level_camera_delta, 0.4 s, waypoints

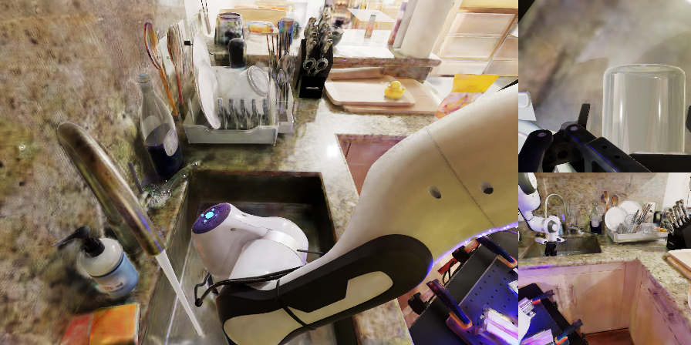R 27 639 159, 28 93 -23, -80 10 -59, 88. Camera 669, 1 68 73, 100 -2 0

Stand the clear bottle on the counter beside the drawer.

R490508504503499501446
